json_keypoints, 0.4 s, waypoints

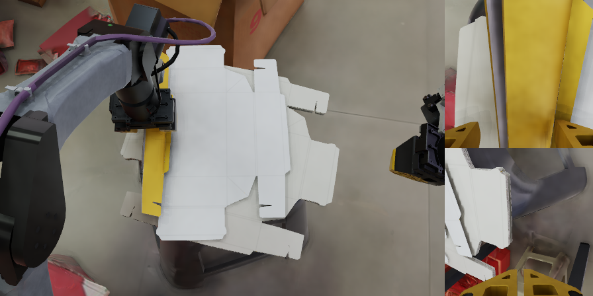R 338 -246 87, 5 49 -87, -11 -86 -50, 0. L 392 167 26, -1 0 -100, 12 -99 0, 46. Camera 118 7 700, 34 4 -94, 10 -99 0
{"right": {"points": [331.5, -305.5, 191.5, 338.7, -237.7, 92.3, 336.5, -254.9, 82.4]}, "left": {"points": [393.3, 167.0, 145.7, 396.2, 134.2, 25.8, 388.0, 199.4, 25.7]}}

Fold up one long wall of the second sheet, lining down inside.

{"right": {"points": [331.6, -305.5, 191.7, 338.9, -237.6, 92.5, 336.7, -254.8, 82.6]}, "left": {"points": [392.5, 166.0, 145.0, 393.6, 133.7, 25.0, 386.4, 198.4, 25.1]}}
